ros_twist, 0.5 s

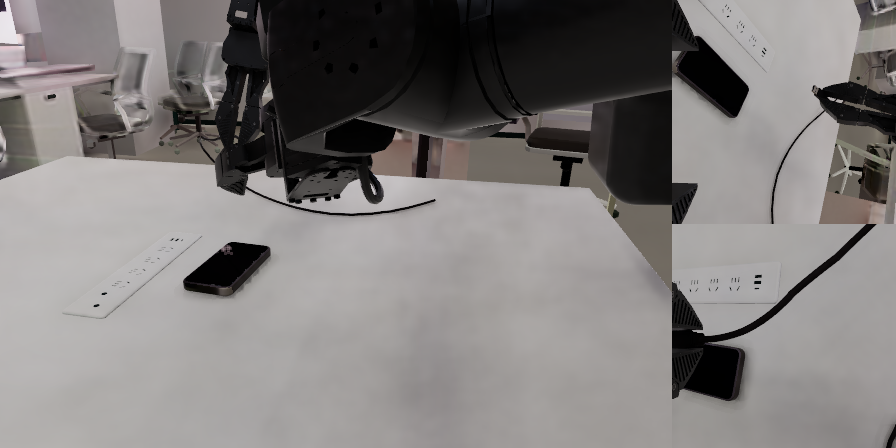R 580 -30 173, 12 35 -93, -99 -5 -14, 15. L 414 223 190, 40 -75 -53, -89 -46 -1, 99. Camera 242 768 362, 19 -91 -37, -98 -21 0

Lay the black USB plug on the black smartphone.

right_twist: {linear: {x: -0.040, y: 0.086, z: -0.086}, angular: {x: 0.10, y: 0.10, z: -0.09}}
right_gripper: {position: 0.000}
left_twist: {linear: {x: 0.000, y: 0.000, z: 0.000}, angular: {x: 0.00, y: 0.00, z: 0.00}}
left_gripper: {position: 0.100}
